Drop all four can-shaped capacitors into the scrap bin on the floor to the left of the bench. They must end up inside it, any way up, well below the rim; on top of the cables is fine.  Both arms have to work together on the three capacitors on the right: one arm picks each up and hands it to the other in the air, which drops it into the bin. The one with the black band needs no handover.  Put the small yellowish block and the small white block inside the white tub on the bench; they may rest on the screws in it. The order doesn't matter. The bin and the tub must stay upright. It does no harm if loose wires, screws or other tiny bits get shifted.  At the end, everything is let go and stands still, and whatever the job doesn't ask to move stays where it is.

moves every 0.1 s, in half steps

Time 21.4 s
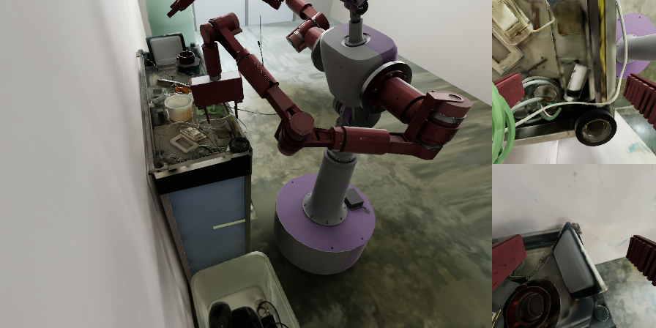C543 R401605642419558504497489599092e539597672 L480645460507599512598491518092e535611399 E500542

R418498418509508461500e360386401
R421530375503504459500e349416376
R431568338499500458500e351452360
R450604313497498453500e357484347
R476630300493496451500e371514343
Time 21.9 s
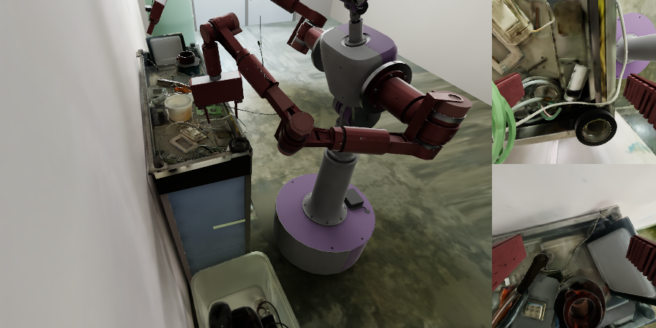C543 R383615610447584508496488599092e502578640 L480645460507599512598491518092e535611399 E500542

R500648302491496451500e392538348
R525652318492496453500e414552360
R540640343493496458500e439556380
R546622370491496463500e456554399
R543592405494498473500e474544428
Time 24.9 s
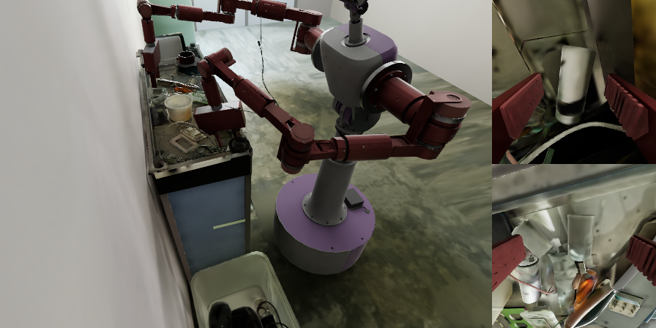C543 R392659557492600498490501599092e479594599 L486670454520598504598480497056e537618394 E500542

L504520501
L504520499
L506524500
L506528500e501502492
L504520501e500496494
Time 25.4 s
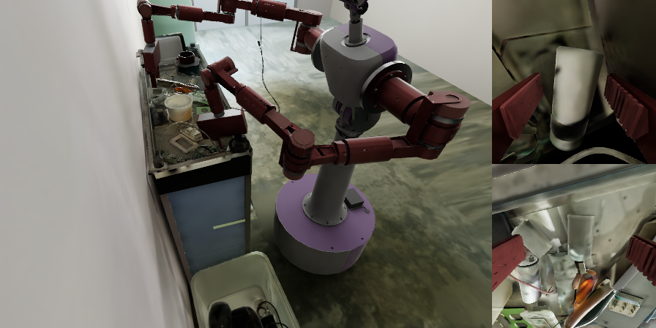C543 R392659557492600498490501599092e479594599 L487676454521598504598480497056e537620392 E500542

L500508500498500499460
L500502500500500500460
L500500500500500500462
L500500500500500500462
L500498500500500500462
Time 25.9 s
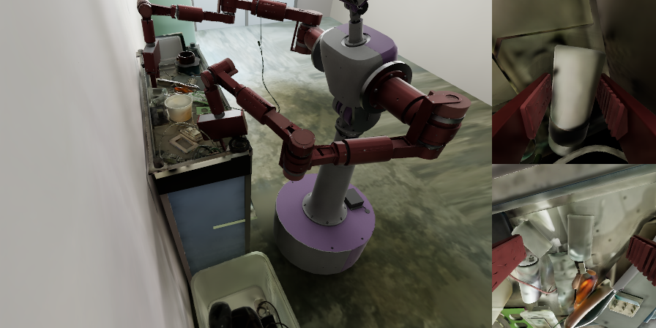C543 R392659557492600498490501599092e479594599 L487677454521598504598479497039e537620392 E500542

L496492511504500499490
L493488521506500500490
L492486525508498501490
L492486525509498499490
L491488520507498498490
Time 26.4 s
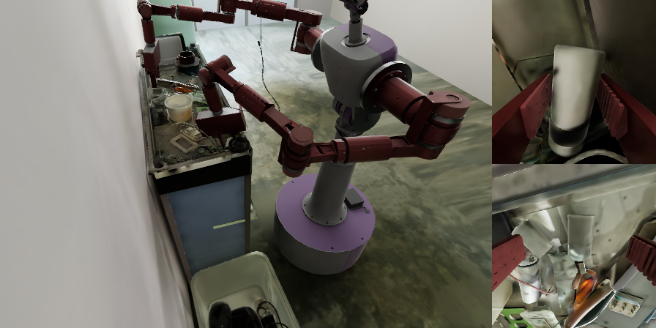C543 R392659557492600498490501599092e479594599 L486675458522597510598479498039e537619394 E500542

L491482527
L491474533e495466526
L497460522e497458514
L499452504
L500426500
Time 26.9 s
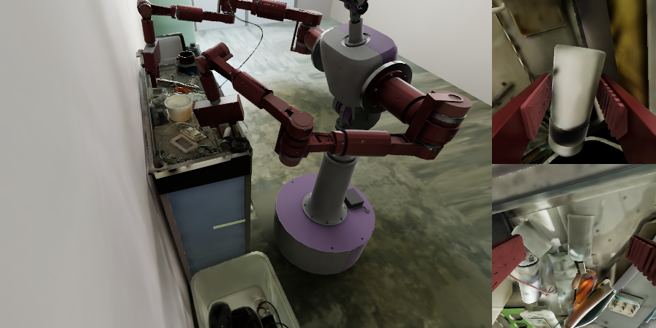C543 R392659557492600498490501599092e479594599 L484665463521597511598479498039e536611399 E500542

L500402500
L495398484
L494408466
L494434462e508450482
L494456462e508462477
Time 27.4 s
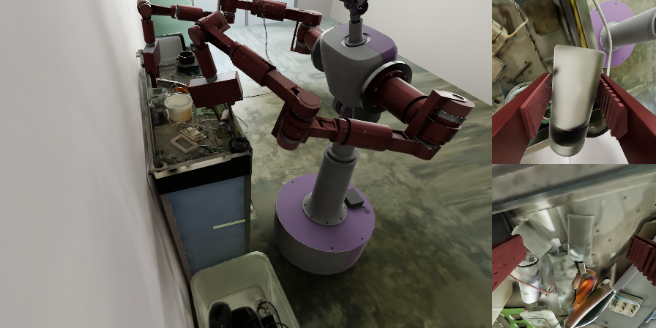C543 R392659557492600498490501599092e479594599 L483644457521597511598479497039e537598400 E500542

L495478477
L498492493
hold
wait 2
L497498495502498501490e501502490
L491492482503488503490e501506477
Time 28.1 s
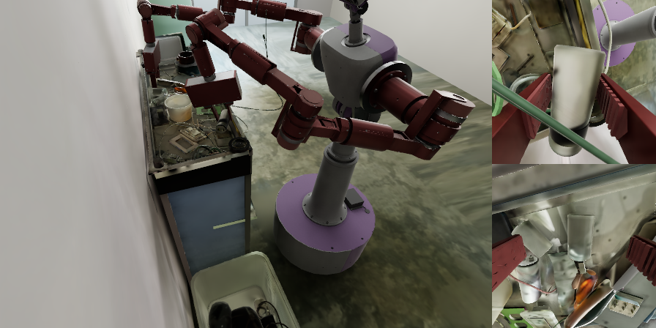C543 R392659557492600498490501599092e479594599 L482641454521597512598479500039e538596397 E500542

L481484462503472503490e503508465
L472476444503460503490e505510455
L467472428505452504490e508514446
L465470415508446503490e511518436
L464466399508438503490e515520429
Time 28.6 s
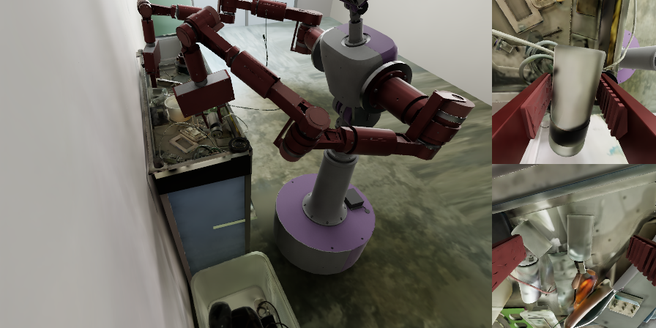C543 R392659557492600498490501599092e479594599 L474634436510597523590481540038e540600383 E500542

L466466389508434501490e519522426
L470468382511432499490e520526427
L475470380513434500490e524528428
L482474384513438500490e527526433
L488478397511444499490e525522445
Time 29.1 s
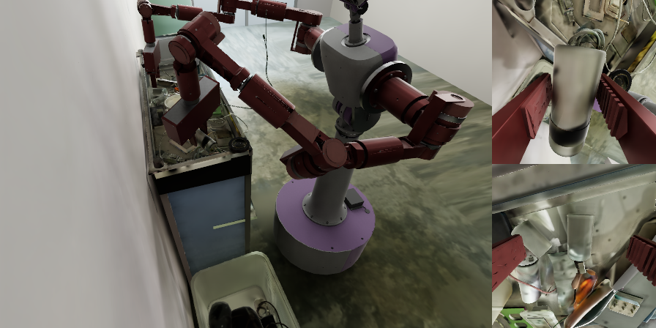C543 R393659557492600498490501599092e479594599 L468627409494594533555475580038e545605366 E500542

L493482409509454499490e522518455
L496488431507466498490e517512468
L498494461504480499490e510508482
L499498483502492501490e504504493
L499500496
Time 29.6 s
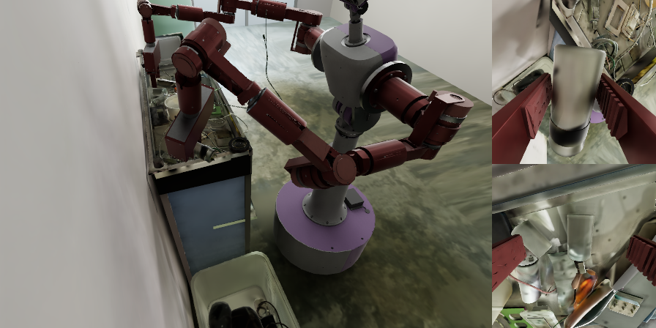C543 R393659557492600498490501599092e479594599 L467624394486592536532470590038e548609359 E500542

hold
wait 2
L492518497501496498490e500508500
L473570493502488494490e500538500
L454640487503478492490e503576499
L446712480503468491490e512612496
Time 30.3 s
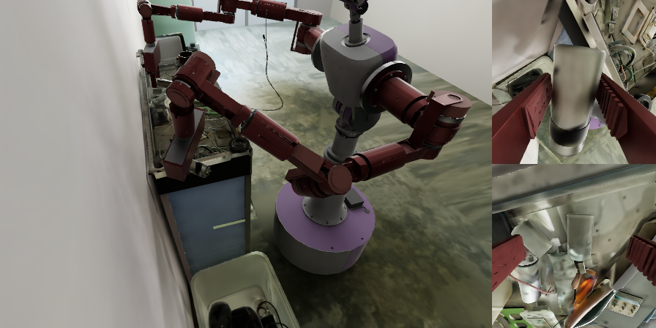C543 R392659557492600498490501599092e479594599 L461638393485592536523468592038e548616359 E500542

L455764478502464488490e523634499
L477810475499460485490e536650506
L507832479497462484490e551656513
L541836484494466485490e566652516
L574820493492472487490e576640519
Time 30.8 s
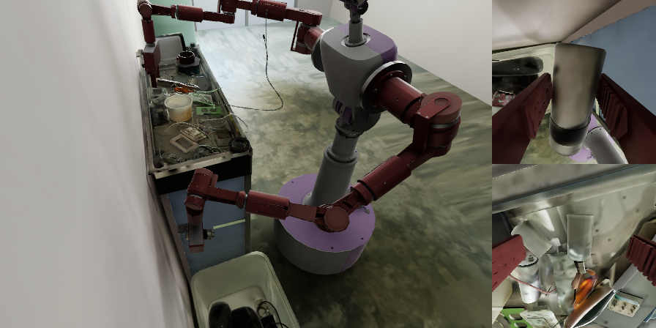C543 R393659557492600498490501599092e479594599 L459726387485595527482470594038e561657361 E500542

L594784502493478489490e580620520
L598734510494484492490e576596519
L585674510496490494490e560570516
L560606510497494495490e538542513
L522538503e513514504
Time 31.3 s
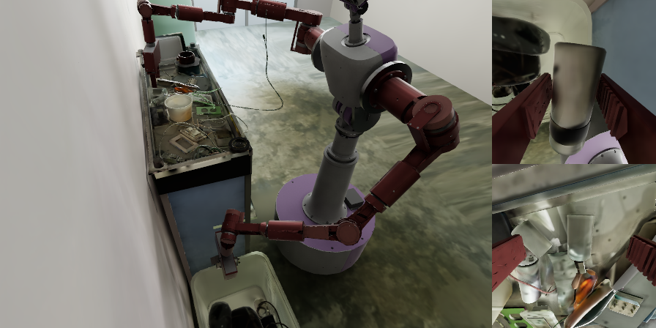C543 R392659557492600498490501599092e479594599 L479773388489597521470476592038e576677365 E500542

L504506501
hold
hold
hold
hold
R499510502500500500461 L500500500500500500535
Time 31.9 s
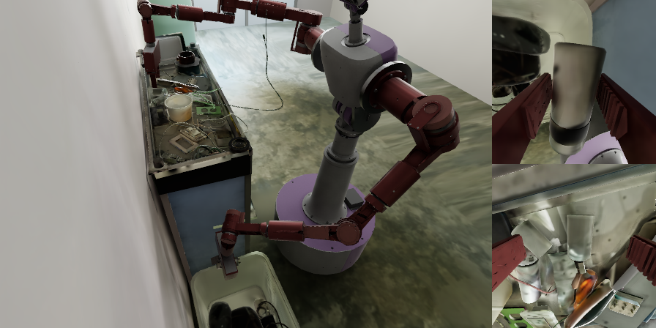C543 R392659557492600498490502599082e479594599 L479774388488597521470476592043e576677365 E500542

R499522504500500500461 L501500498500500500535
R499520504500500500482 L498500499500500500525
R499522502 L498498499
R499526502
R499522502
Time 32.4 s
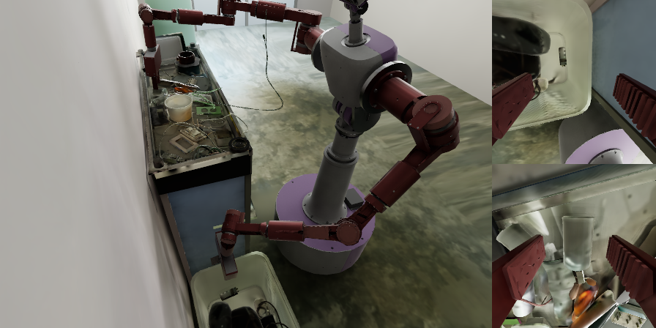C543 R392664558492600498490502599055e479596600 L479773388488597521470476592072e576677365 E500542

R499522502
R498526499
R498528499
R498520499
R500520500
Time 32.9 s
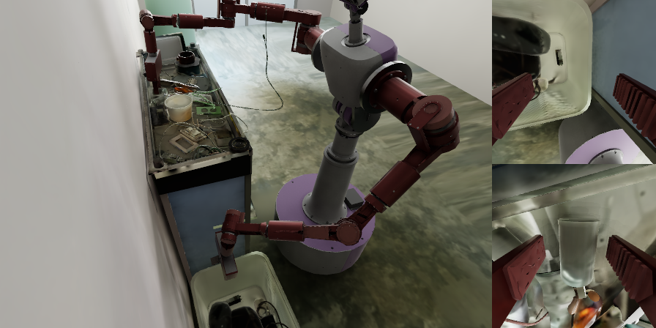C543 R391670558492600498490502599055e478600601 L479773388488597521470476592072e576677365 E500542

R498524499
R498528499
R498522499
R500508500500502500460
R500500500500502500460
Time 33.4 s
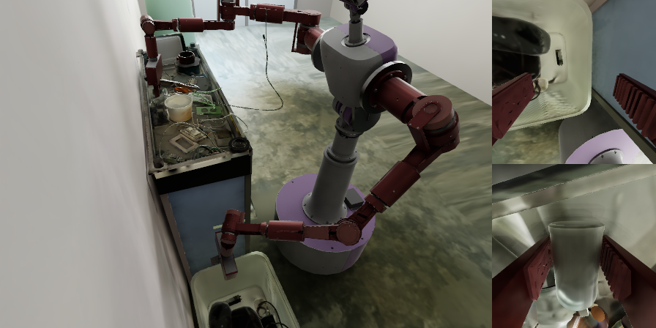C543 R391675558492600498491502600038e478602601 L479773388488597521470476592072e576677365 E500542

R500500500500500500462
R500500500500500500463
R499500502500500500463
R502484501 L502478494
R502466501 L504458489
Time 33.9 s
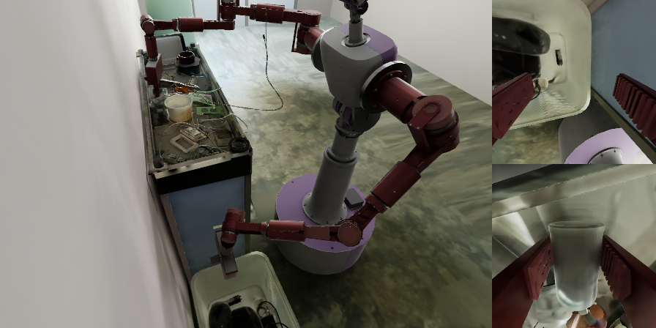C543 R391675558492600498491501600038e478602601 L479772388488597521470476592072e577677364 E500542

R504450501 L505436479
R504442501 L508422475
R513428504 L508406471
R525416508 L509394467
R515448505 L505436479
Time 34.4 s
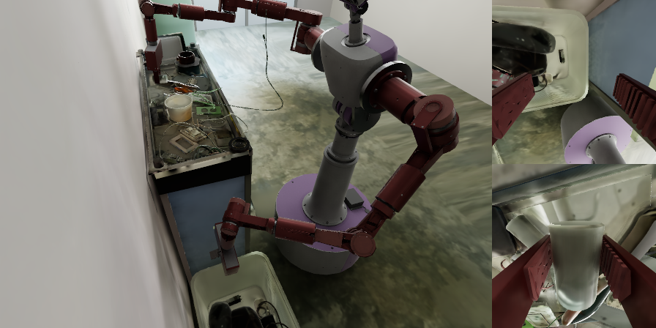C543 R395657559492600498491502600038e480594603 L481748381488597521470476592072e580672354 E500542

R503488503 L500486494
hold
hold
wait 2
R508490437490496499490e495502477
R542458280468482495490e488502424
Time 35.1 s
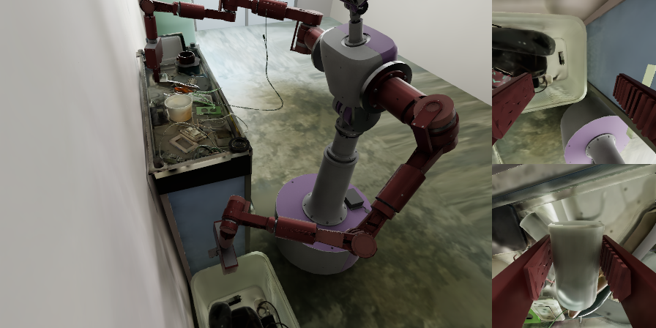C543 R397654549493599491489508599038e480593600 L480746381487597521471475592072e580671353 E500542

R611414111441468489490e484506364
R589438230459476491490e489504404
R640414222457472484490e499506388
R607434302467482485490e502506418
R670398259459470478490e513506392
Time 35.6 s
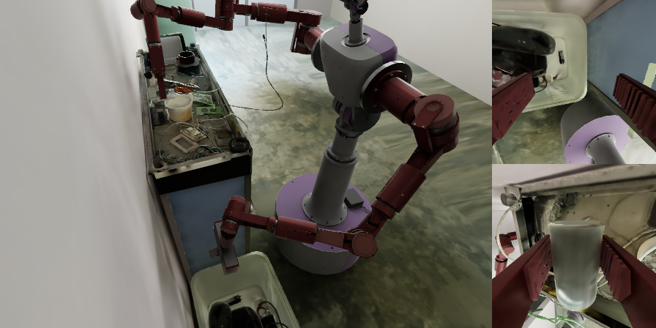C543 R428633474512587452472549583038e478594573 L481747381488597521470476592072e580671353 E500542

R619428342472482482490e510506425
R653410338469476479490e516506419
R638416365472482478490e515508429
R582452426485488489490e511504460
R515492488
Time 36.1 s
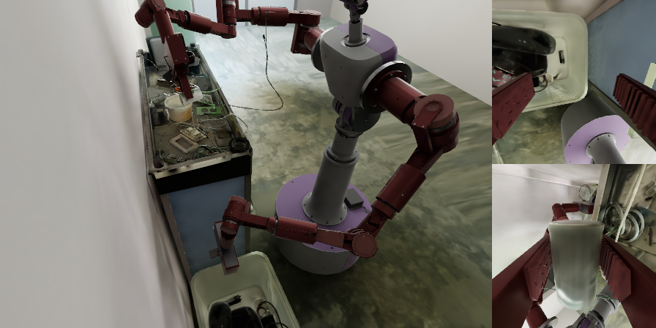C543 R457615443532572439470569566038e481596557 L481747381487597521470476592072e580671353 E500542

hold
hold
hold
L488478504503500503500e499496496
L463420517512496515500e499484485
L434338533523490527500e500470468
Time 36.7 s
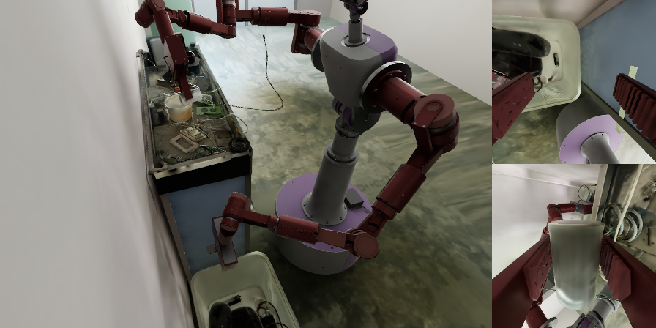C543 R456616443531573439470569566038e481596557 L476736384481594527469468590072e581669350 E500542

L423260540530488536500e498454457
L437202544534492543500e500446451
L467156548536496550500e505440447
L491296527520498530500e505464468
L521298526518502529500e506462470
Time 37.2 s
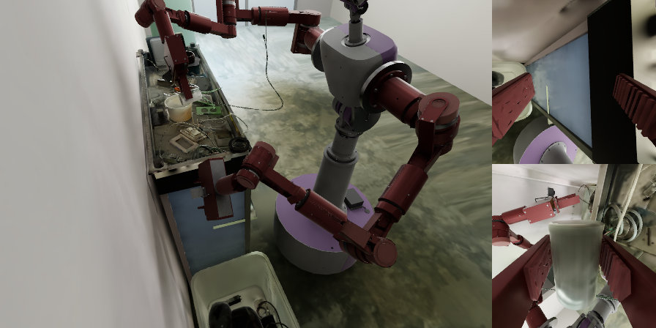C543 R456616443531573439470569566038e481596557 L465670393450573547481438576072e581657340 E500542

L559218545525506538500e512450460
L544302527516504528500e507464473
L561340525513506525500e510470476
L593310537515508530500e514464471
L596324534511508529500e513462475
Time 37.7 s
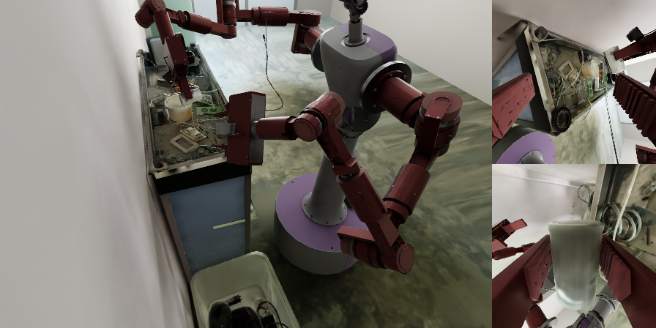C543 R456616444532573439470569566038e481596557 L484611404436546562506423563072e583648332 E500542

L563404519505506516500e507478485
L525466506500502506500e502490494
L504494501
hold
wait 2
L482504528510504495500e484502509
